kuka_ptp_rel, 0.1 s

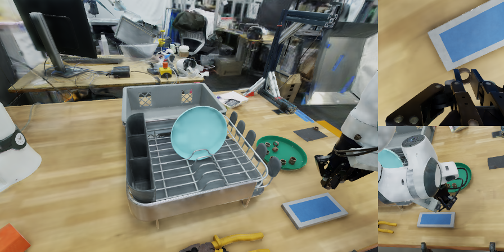R joints 7 11 1 -159 -1 170 31, 361 53 61, -4 0 -100, 41 91 -1, 19. Camera 125 539 480, 79 -20 -58, -21 -98 5

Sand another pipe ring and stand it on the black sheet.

PTP_REL {A1 0.53, A2 0.07, A3 -0.29, A4 -0.97, A5 -0.22, A6 1.12, A7 0.03}
GRIP(0.0)
